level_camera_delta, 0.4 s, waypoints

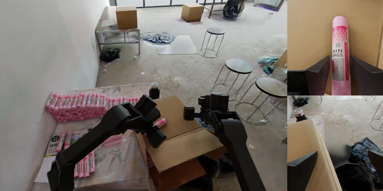R 265 523 418, 2 60 80, 100 1 -3, 86. L 34 536 325, 46 82 34, 59 0 -80, 32. Camera 819, -1 71 71, 100 1 0

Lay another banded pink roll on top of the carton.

R500500500 L499483500500500500501
